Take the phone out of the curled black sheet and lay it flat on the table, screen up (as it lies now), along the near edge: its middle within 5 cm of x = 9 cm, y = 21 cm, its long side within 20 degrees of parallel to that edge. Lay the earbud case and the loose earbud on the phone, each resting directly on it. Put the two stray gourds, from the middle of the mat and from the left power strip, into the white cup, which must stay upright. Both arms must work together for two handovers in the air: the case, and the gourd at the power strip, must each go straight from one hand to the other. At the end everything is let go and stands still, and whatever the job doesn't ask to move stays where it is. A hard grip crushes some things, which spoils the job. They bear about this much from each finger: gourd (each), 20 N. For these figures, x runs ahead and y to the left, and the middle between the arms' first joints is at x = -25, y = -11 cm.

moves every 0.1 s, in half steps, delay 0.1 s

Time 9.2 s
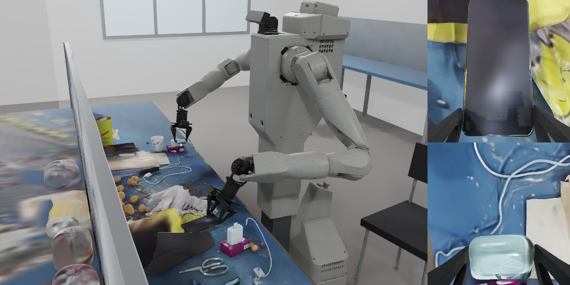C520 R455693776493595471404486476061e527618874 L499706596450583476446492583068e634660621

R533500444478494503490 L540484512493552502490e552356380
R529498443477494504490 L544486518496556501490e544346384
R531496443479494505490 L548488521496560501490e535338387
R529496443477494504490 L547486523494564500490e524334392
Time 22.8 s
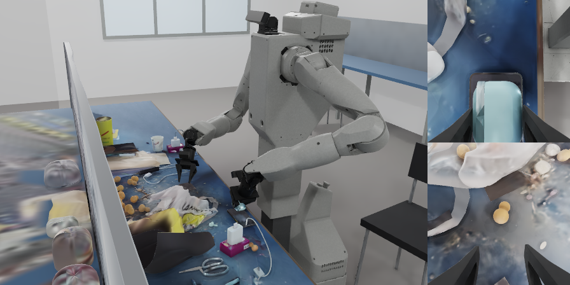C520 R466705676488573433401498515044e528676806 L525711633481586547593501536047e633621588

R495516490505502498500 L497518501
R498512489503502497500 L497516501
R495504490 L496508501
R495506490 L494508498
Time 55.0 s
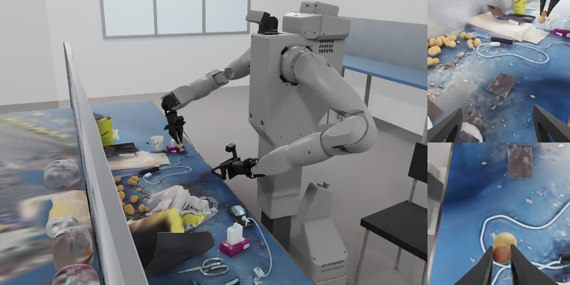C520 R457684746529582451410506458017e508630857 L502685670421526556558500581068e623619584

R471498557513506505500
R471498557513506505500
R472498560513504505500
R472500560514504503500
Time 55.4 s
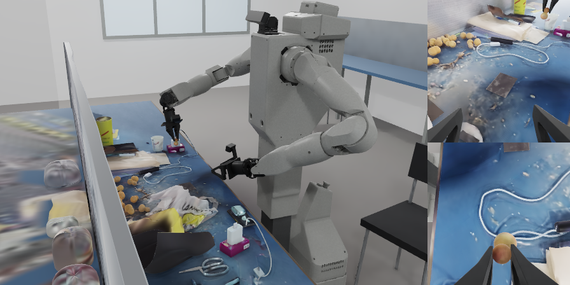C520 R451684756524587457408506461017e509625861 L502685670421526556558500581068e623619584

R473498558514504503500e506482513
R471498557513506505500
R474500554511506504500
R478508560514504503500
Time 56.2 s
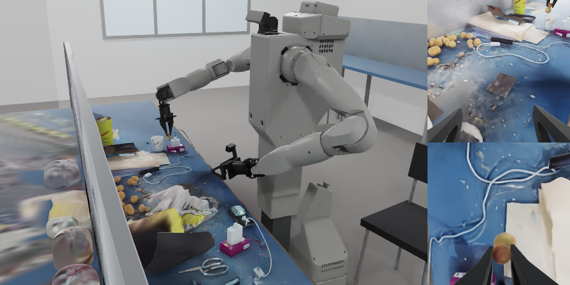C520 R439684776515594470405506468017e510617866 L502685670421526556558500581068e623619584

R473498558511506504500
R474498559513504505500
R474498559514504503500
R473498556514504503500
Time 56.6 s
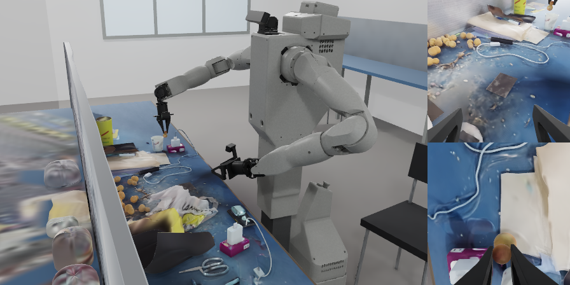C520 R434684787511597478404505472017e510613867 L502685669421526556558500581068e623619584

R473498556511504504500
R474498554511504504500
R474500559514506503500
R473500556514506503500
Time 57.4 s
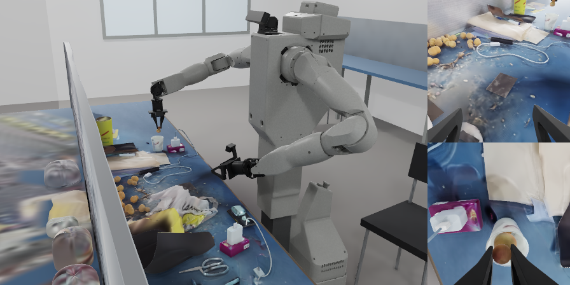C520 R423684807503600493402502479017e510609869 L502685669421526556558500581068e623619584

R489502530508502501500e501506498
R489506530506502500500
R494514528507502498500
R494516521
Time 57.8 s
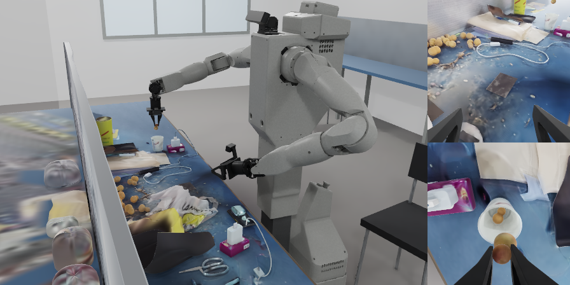C520 R419683815500600498402500482017e511609869 L502685669421526556558500581068e623619584

R498516512
R501518509503500499500
R500516506
R501512504
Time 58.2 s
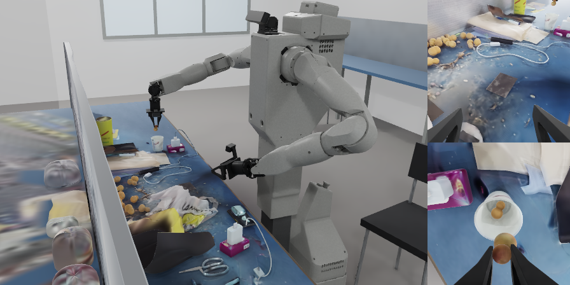C520 R418686817500600500402500482017e511610869 L502685669421526556558500581068e623619584

R503512503
R503514503
R503516503
R506512502
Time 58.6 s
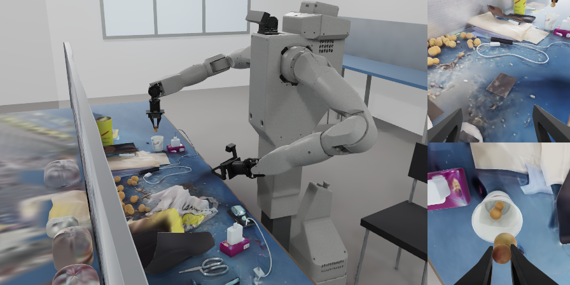C520 R417688817500600501402500482017e510610868 L502685669421526556558500581068e623619584

R506506500
R504502501
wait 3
R502508501
R504516501
R504532501
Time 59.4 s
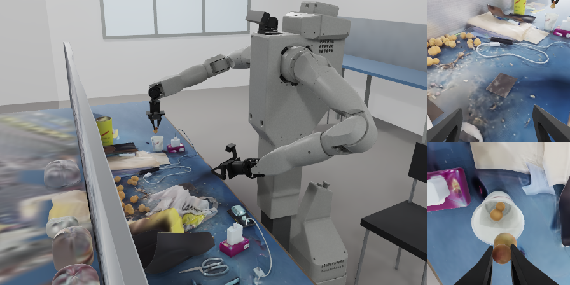C520 R417689817500600501402500482017e510611868 L502685669421526556558500581068e623619584

R506544502
R506552502
R506554500
R503550499
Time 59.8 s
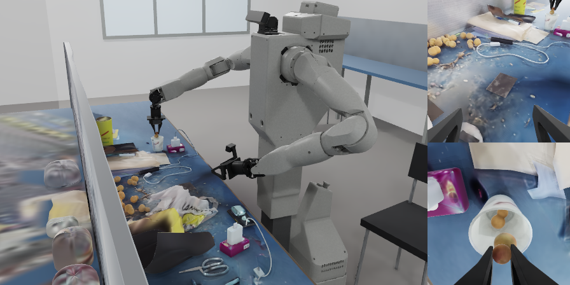C520 R418697818500600501402500482017e511615867 L502685669421526556558500581068e623619584

R503544499
R501530498
R500518500
R499506502500502500514
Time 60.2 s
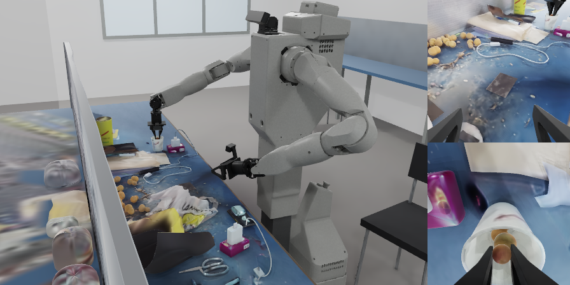C520 R419705818501600501402501482017e511618865 L502685669421526556558500581068e623619584

R499502502500502500509
hold
hold
R500488500
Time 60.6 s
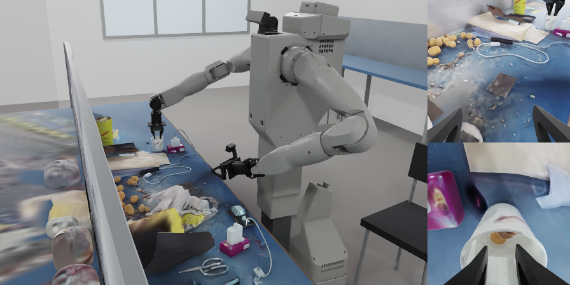C520 R419706818501600501402501482027e511619865 L502685669421526556558500581068e623619584

R500476500
R498448499
R499428502
R495416507
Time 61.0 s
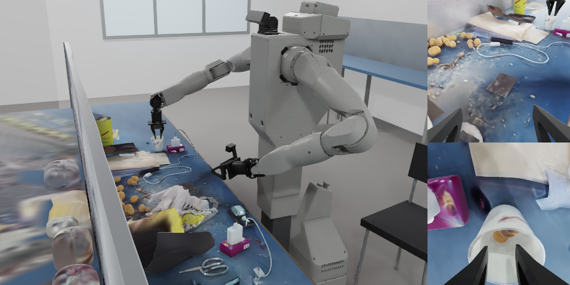C520 R420701817502600500402502482026e511617866 L502685669421526556558500581068e623619584

R494412506
R497434503501500503529
R497456501500500500529
R500480500500500500517
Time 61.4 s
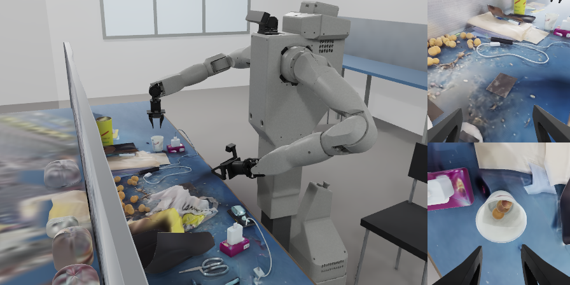C520 R418686818500600501402501482045e511610869 L502685669421526556558500581068e623619584

R500492500
hold
hold
hold
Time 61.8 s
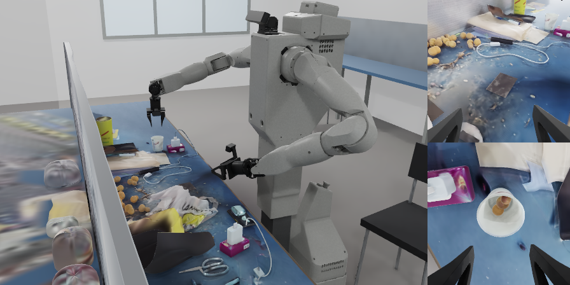C520 R418684818500600501402501482054e511608869 L502685669421526556558500581068e623619584

hold
hold
hold
hold
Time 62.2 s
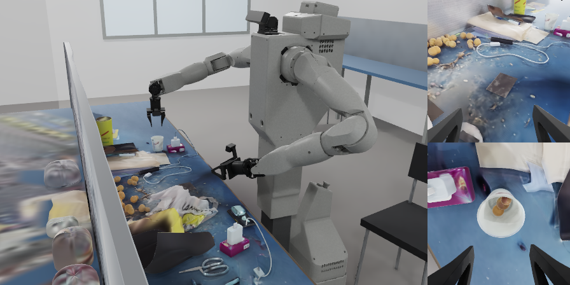C520 R418684818500600501402501482054e511608869 L502685669421526556558500581068e623619584

hold
hold
hold
hold
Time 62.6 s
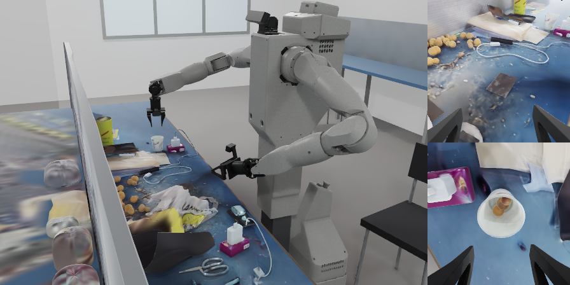C520 R418684818500600501402501482054e511608869 L502685669421526556558500581068e623619584

hold
hold
hold
hold
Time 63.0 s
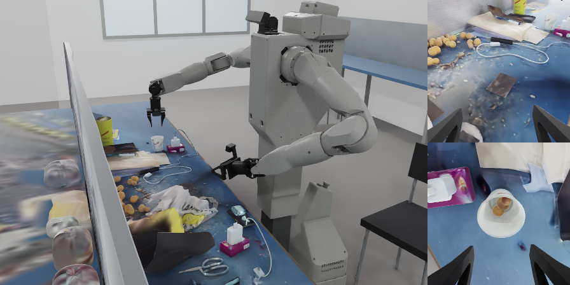C520 R418684818500600501402501482054e511608869 L502685669421526556558500581068e623619584

done
